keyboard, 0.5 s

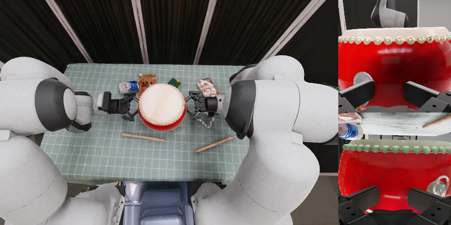R 81 704 316, -100 6 -1, 1 3 -100, 42. L -139 707 312, 100 0 3, 3 3 -100, 43. Camera 847, 1 93 37, 100 -1 0

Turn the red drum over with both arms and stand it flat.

R> d11 r18 s2 j4 L> d15 r22 s3 e1 l1
